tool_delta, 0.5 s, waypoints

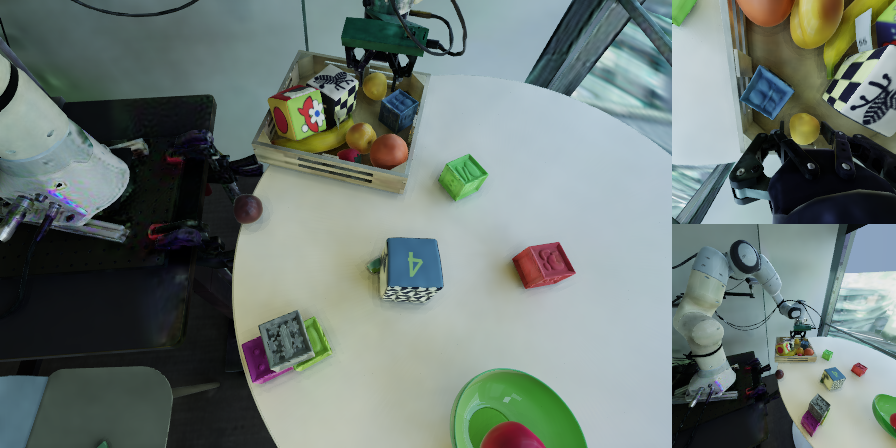R 86 492 587, 0 100 1, -97 0 23, 64. Camera 537, 0 89 45, 100 0 0

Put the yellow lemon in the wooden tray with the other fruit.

R500501402499501500523
